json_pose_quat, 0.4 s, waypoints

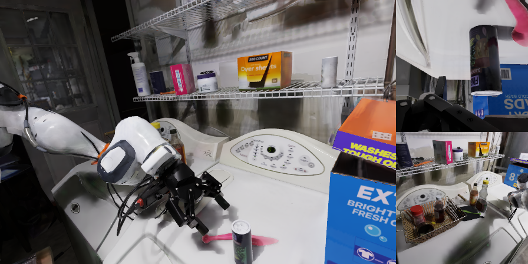R 444 -203 93, 16 -77 -62, 98 21 -1, 88. Camera 198 -479 417, 60 75 -29, 75 -65 -12
{"arm": {"position": [0.444, -0.203, 0.093], "rotation": [0.337, 0.563, 0.701, -0.278], "gripper": 0.088}}

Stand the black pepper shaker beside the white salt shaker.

{"arm": {"position": [0.458, -0.238, 0.072], "rotation": [0.340, 0.558, 0.708, -0.268], "gripper": 0.089}}
